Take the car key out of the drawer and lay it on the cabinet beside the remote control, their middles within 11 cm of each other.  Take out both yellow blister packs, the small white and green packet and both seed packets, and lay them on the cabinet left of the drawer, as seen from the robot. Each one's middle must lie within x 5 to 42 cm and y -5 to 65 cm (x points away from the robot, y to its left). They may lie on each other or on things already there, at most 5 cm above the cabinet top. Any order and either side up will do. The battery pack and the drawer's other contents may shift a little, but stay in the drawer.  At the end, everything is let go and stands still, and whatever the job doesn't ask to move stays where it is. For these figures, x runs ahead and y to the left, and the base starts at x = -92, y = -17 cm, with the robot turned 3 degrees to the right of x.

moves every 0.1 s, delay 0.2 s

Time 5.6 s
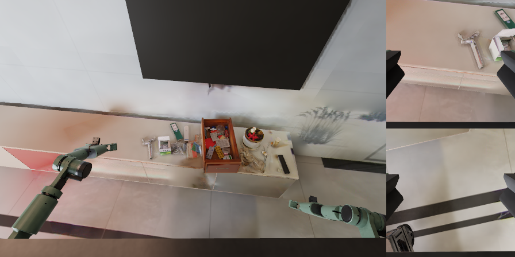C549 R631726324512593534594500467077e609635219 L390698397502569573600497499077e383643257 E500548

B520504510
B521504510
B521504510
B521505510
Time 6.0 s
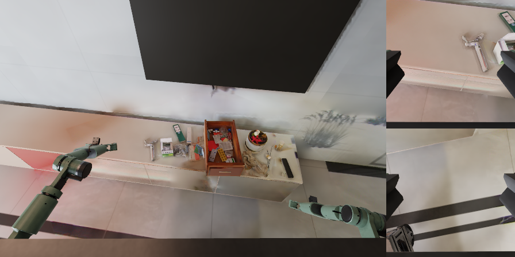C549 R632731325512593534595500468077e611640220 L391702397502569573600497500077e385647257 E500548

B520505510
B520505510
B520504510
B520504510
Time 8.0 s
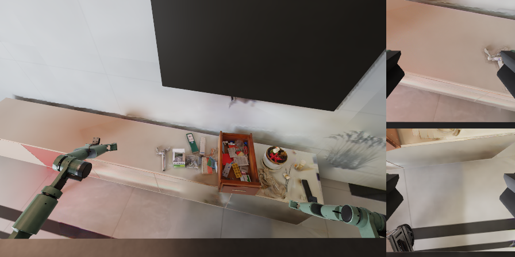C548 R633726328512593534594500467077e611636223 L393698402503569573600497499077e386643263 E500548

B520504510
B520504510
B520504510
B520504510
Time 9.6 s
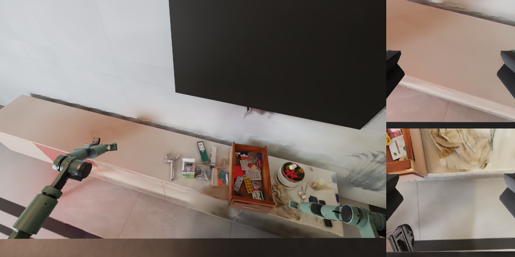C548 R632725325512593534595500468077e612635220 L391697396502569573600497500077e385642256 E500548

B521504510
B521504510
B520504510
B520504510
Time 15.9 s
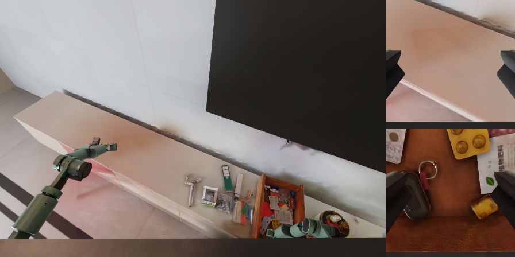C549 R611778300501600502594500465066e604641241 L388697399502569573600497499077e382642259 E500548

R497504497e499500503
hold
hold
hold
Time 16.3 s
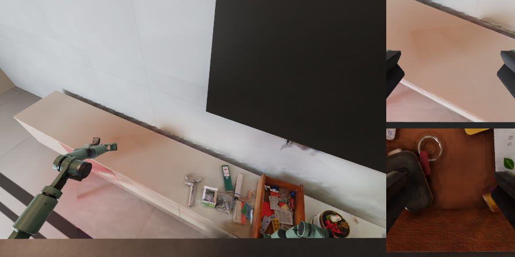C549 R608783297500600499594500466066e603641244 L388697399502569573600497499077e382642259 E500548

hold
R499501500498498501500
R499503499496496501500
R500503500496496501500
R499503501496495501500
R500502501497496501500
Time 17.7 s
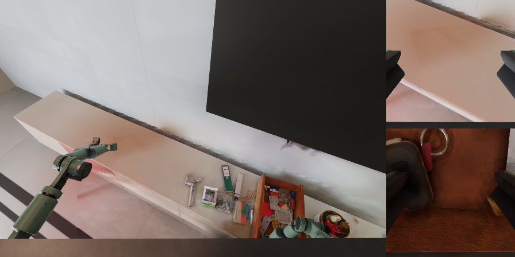C549 R607785296498600492596500473066e605642252 L388697399502569573600497499077e382642259 E500548

R500503500
R500503500
R500500500
R500500500
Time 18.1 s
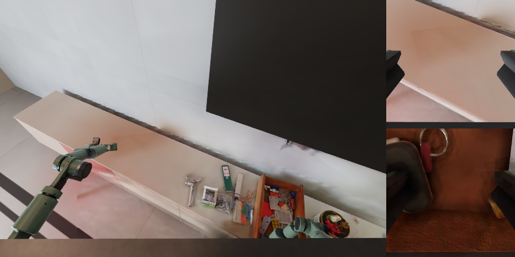C549 R607787296498600492597500474067e605642253 L388697399502569573600497499077e382642259 E500548

hold
hold
R500501500
R500502500
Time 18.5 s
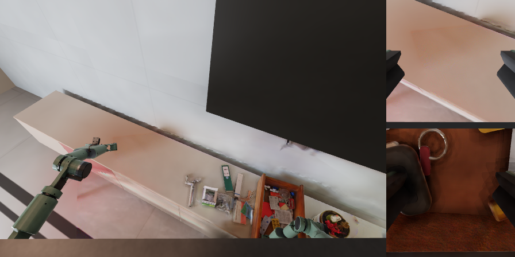C549 R607787296499600493597499474068e605642254 L388697399502569573600497499077e382642259 E500548

R506501499
R512501500
R513501499
R514500500
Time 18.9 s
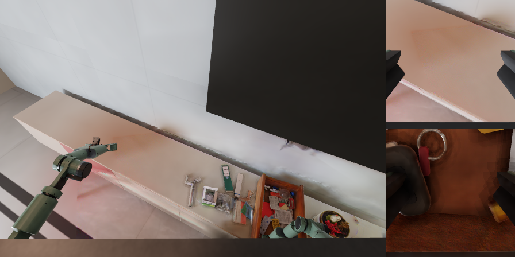C549 R607787297498600492597500474069e606642254 L388697399502569573600497499077e382642259 E500548

R515500500
R514500499
R508496499
R503492499
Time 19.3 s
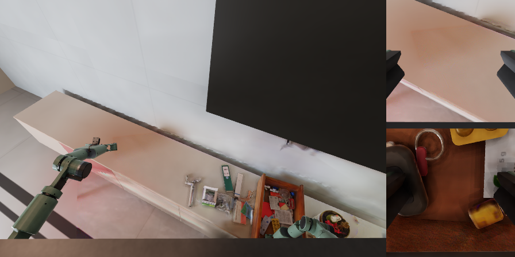C549 R613787297498600493597500474069e608642255 L388697399502569573600497499077e382642259 E500548

R495494501500499501491
R490497500500498501491
R490498501500498501494
R491498501
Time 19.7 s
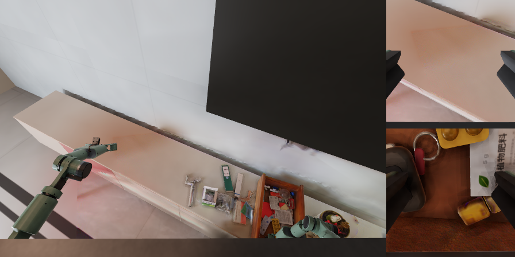C549 R614785297498600493597500474063e609642253 L388697399502569573600497499077e382642259 E500548

R492498501500499501493
R492499501500498501493
R494499501500499501494
R494499501
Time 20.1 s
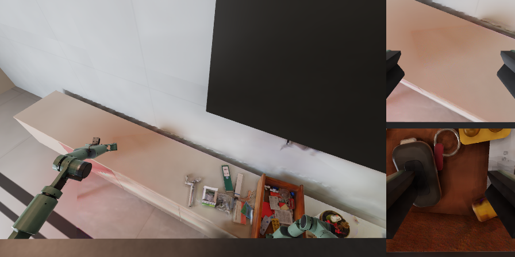C549 R610784298497600493597502476055e608642252 L388697399502569573600497499077e382642259 E500548

R494499501501499501500
R494499500
R497499500
R497499500500499500493
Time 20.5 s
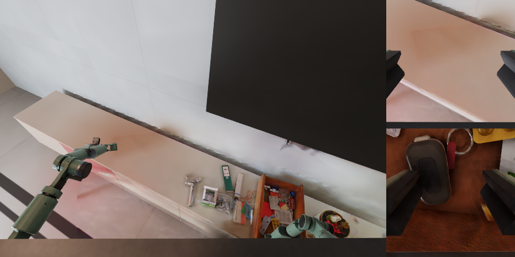C549 R608784298496600493597503478051e607642251 L388697399502569573600497499077e382642259 E500548

R497499501500499500493
R496500501500499501494
R496500500
R496499500
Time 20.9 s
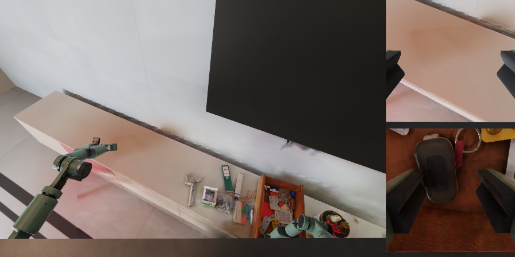C549 R606783298495600494598503479044e606642251 L388697399502569573600497499077e382642259 E500548

R496499501
R496499501500499500500
R497499500
R497499500
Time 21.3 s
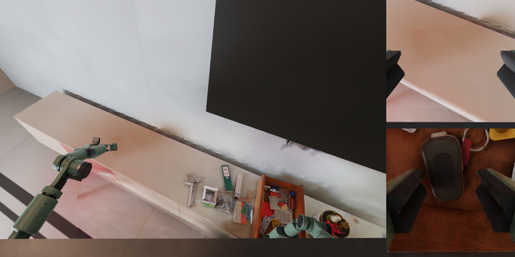C549 R604783298494600494598504479043e605642250 L388697399502569573600497499077e382642259 E500548

R496500500500499501500
R497500501
hold
hold
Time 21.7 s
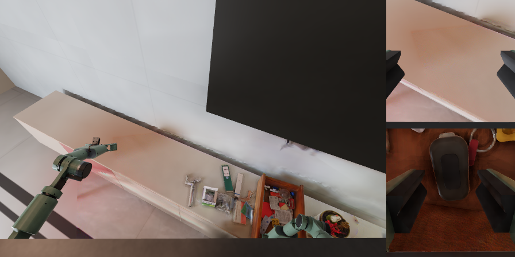C549 R603783298494600494598504481043e605642250 L388697399502569573600497499077e382642259 E500548

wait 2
R500501500499497500500
R500503500497494500500
R501502502497495500500
R501502504497495501500
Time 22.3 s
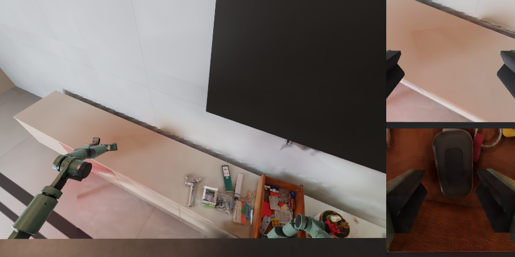C549 R602783297494599492599505484043e605642252 L388697399502569573600497499077e382642259 E500548

R501503502497494501500
R501502503498495500500
R500503502
R500503501
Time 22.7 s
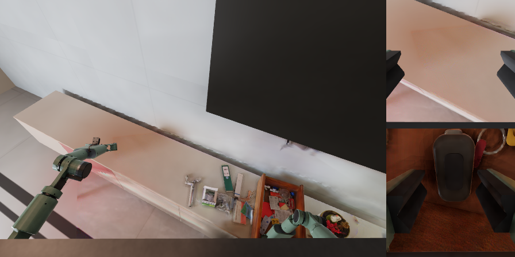C549 R603784298494599487599505491043e606642258 L388697399502569573600497499077e382642259 E500548

R501502500
R500502500
R500502501
hold
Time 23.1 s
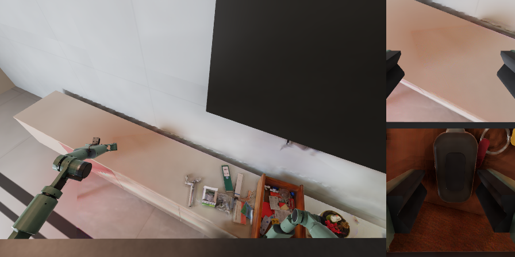C549 R602785298494599486600505493043e606642260 L388697399502569573600497499077e382642259 E500548

R501501501
R500502500
R500502500
hold
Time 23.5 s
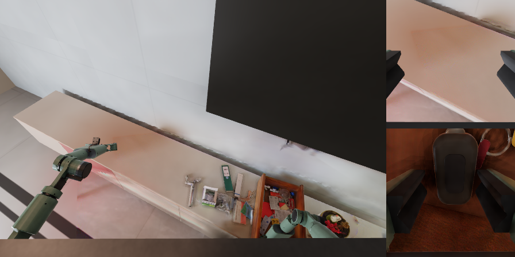C549 R602786298494599486600505493043e606642261 L388697399502569573600497499077e382642259 E500548

hold
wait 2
R500500500500500500494
R500499500500500500494
R500499500500500500480
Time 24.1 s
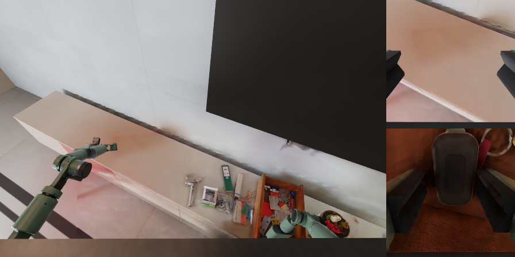C549 R602786298494599486600505493043e606642261 L388697399502569573600497499077e382642259 E500548

R500500500500500500484
R502485500500500500490
R503470499500500500491
R510458493500504498491
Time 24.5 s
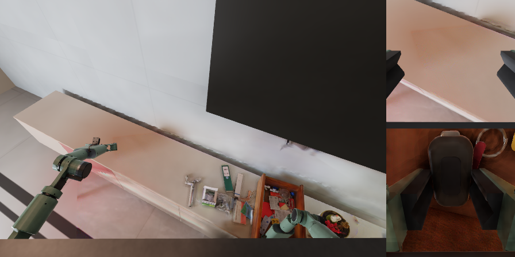C549 R603786298494599486600505493032e606642262 L388697399502569573600497499077e382642259 E500548

R516451489499507496490
R524451487500508495490
R529453486500508495490
R536458483500508495490
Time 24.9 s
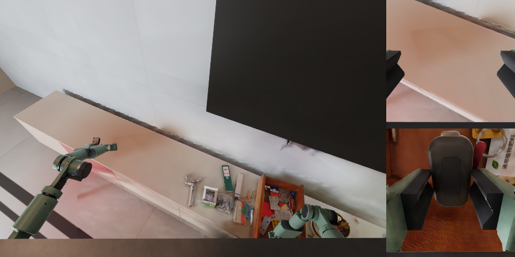C549 R608767298497599487599501486032e607641244 L388697399502569573600497499077e382642259 E500548

R539461484500508495490
R542464482500508494490
R544466482500509494490
R526481488500505497490
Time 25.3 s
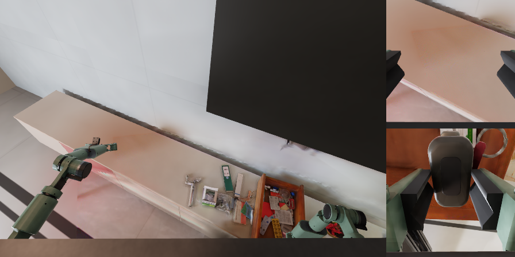C549 R621751293502599487597495476032e611639232 L388697399502569573600497499077e382642259 E500548

R507495496
hold
hold
hold
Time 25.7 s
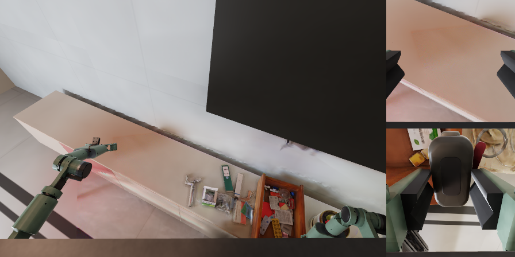C549 R633743288507599487594489468032e615636226 L388697399502569573600497499077e382642259 E500548

R503502499e502500501
R512508496499499500490e506500503
R524515493498498501490e512500506
R536520490498498501490e518499508
R545524487498499501490e523497509
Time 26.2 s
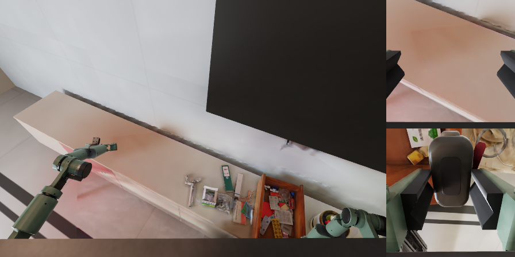C549 R633744287506599486595490469032e615636226 L388697399502569573600497499077e382642259 E500548

R553525484499499501490e527496511
R559524483e529495512
R562522480500500501490e530494514
R562518478e531492515
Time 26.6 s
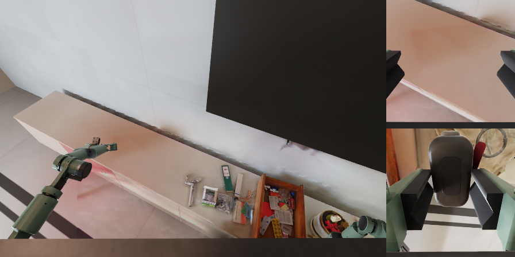C549 R655755280504599484596491473032e626635231 L388697399502569573600497499077e382642259 E500548

R560514479501502499490e531491515
R557511479501503499490e529490514
R551507480502503499490e526490514
R544503483502503498490e522490510
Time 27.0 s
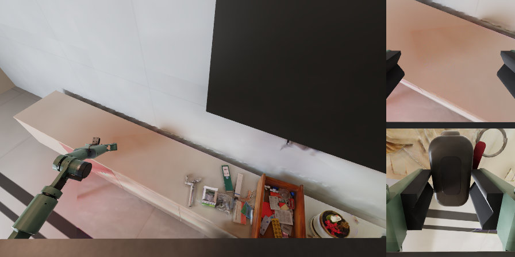C549 R680763270504599484596492472032e638631236 L388697399502569573600497499077e382642259 E500548

R534502485501502498490e518491509
R526501489501502498490e514493507
R515500495e508496504
R506499498e503498502
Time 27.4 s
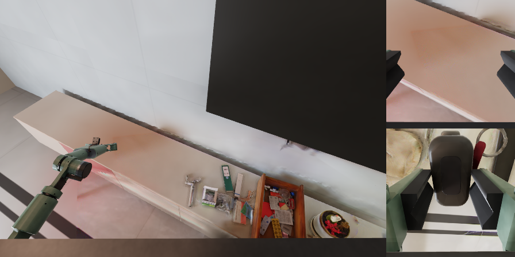C549 R697765263505599486595491469032e647628241 L388697399502569573600497499077e382642259 E500548

hold
hold
hold
hold
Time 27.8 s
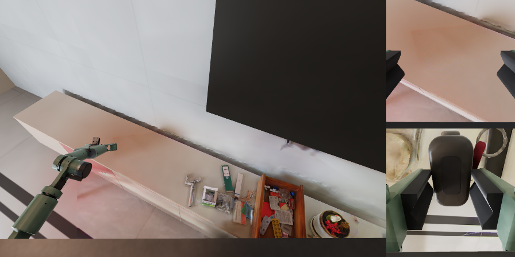C549 R699765262506599487594490468032e650626244 L388697399502569573600497499077e382642259 E500548

R499505500499500506490
R499510500499500511490
R502507506500501509490
R501505508500502509490
R504506503499502509490e518514509 Le495529503
R503510502499501510490e516521501 Le495534504
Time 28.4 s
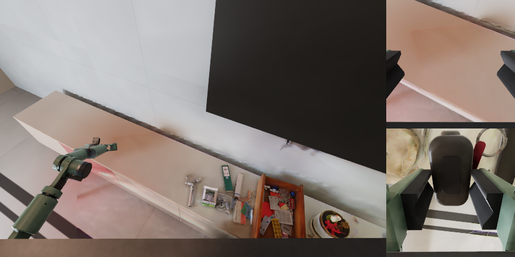C549 R698768262494599486595501469032e660621261 L388697398502569573600497499077e382643259 E500548

R502510503499500510490e517519499 Le495534505
R502509503499500509490e519516498 L500497499e495534506
R501509502499500509490e521514499 L500493500e494534508
R501509501499500509490e521514500 L500493500e494534510
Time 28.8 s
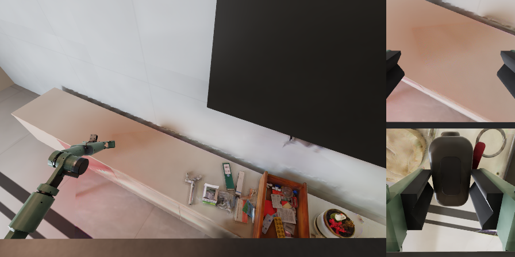C549 R702762259484598485594511469032e666621263 L391692394502569572600497500077e384644256 E500548

R502508500499501508490e519515500 L500492499e494534511
R502507500499501508490e518517501 L500491499e494534512
R502507500499500507490e518515501 L500491499e495533514
R502505500499500506490e516512501 L500491499e495528513
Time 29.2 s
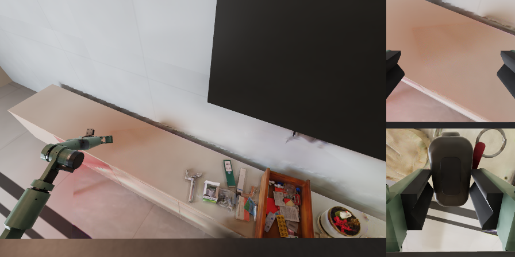C550 R698757256476596485593519468032e666620260 L388685393502569572600497499077e379646256 E500548

R502505500499500505490e514512501 L501491499e495526513
R501506500499500505490e513511501 L500490499
R500505501500500505490e513510500 L500491499
R501505501500500504490e512509500 L500491499
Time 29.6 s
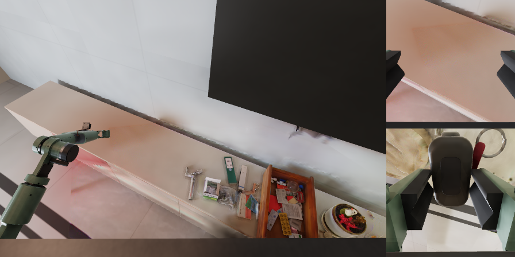C549 R701747262470594483592524469032e672615266 L389674394501569572600498501077e381643260 E500548

R501505500499500504490e512508501 L500490499
R502504499499500504490 L500490499
R501505500500500504490 L500491499
R500505500500500503490 L500491499
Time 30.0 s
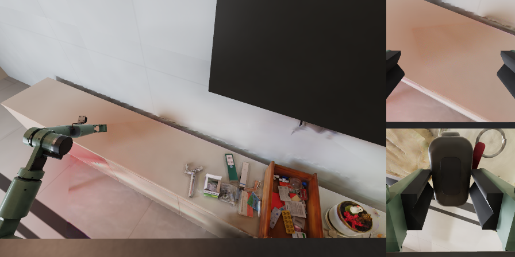C549 R702737260462591483590531468032e677608264 L391662393501569572600498500077e381641264 E500548

R500503500 L500491499
L500490498e499506510
L500491499e499506510
L500495500
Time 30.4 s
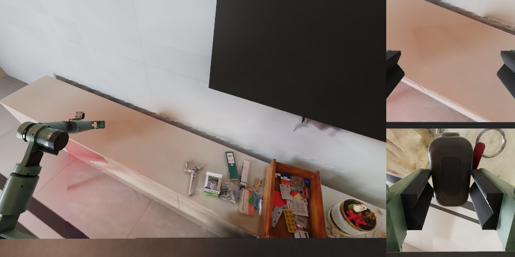C549 R700737260460590483589533469032e677611265 L389660392501569572600498500077e379644267 E500548

L500496499
L500497499
L500498500
hold
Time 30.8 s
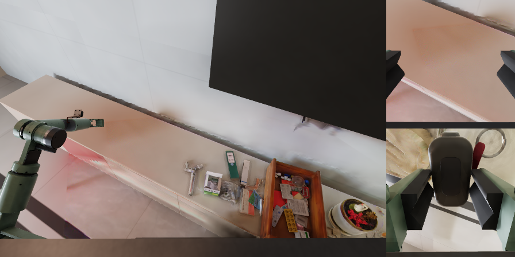C549 R696732260460590483588534468032e672606265 L385653395502569572600498499077e374640271 E500548

hold
hold
hold
R500501499e500501499
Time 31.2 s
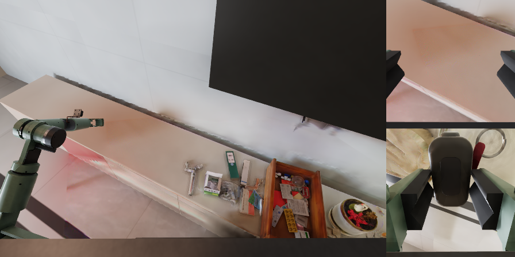C549 R695732260459590483588534468032e672606264 L385653396502569572600498499077e374640272 E500548

R501504498499499499490e499503495
R501508496498498497490e497506489
R501511494497497496490e496508483
R502513490496497495490e494509482
R503514492496497494490e493511480
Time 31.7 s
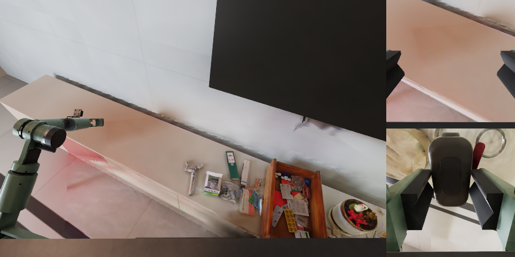C549 R696734259462590481590531469032e671607261 L385653396502569572600498499077e374640272 E500548

R501515494497497493490e491511473
R499514494499497492490e490510466
R500511494499497491490e488509462
R501507494500498490490e488508462
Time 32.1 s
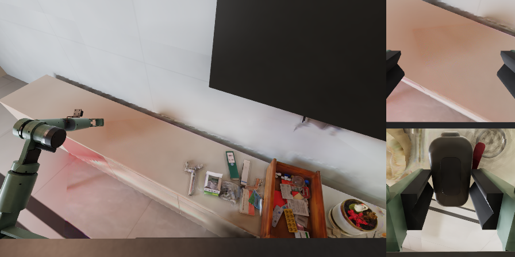C549 R697739257472593475593520471032e669611251 L385653396502569572600498499077e374640272 E500548

R499504498502499490490e487505460
R499501499503500490490e487503460
R499497501504501490490e487501462
R499493503504501490490e488499464
